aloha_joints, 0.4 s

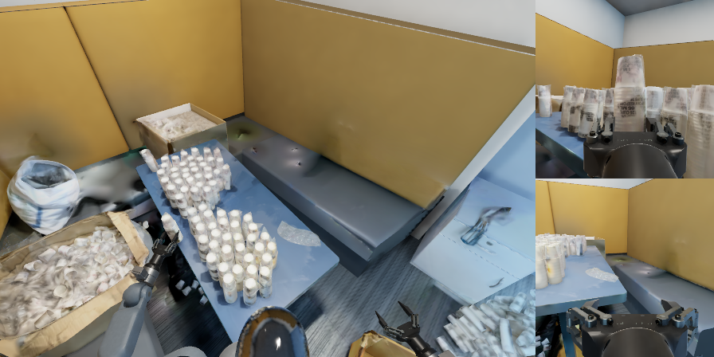R joints -94 71 101 117 29 -27 -76, 300 -439 434, 88 40 -26, 42 -91 2, 103. L joints 85 -37 -48 -93 -62 -14 19, 548 493 403, 98 -16 9, -17 -98 7, 51. Camera -59 21 1431, 70 4 -71, 9 -100 4
[1.481, -0.638, -0.841, -1.619, -1.090, -0.236, 0.337, 0.50, -1.645, 1.233, 1.759, 2.045, 0.499, -0.474, -1.318, 1.00]

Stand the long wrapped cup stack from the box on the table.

[1.349, -0.641, -0.729, -1.535, -1.025, -0.262, 0.365, 0.31, -1.645, 1.233, 1.759, 2.045, 0.499, -0.474, -1.318, 1.00]
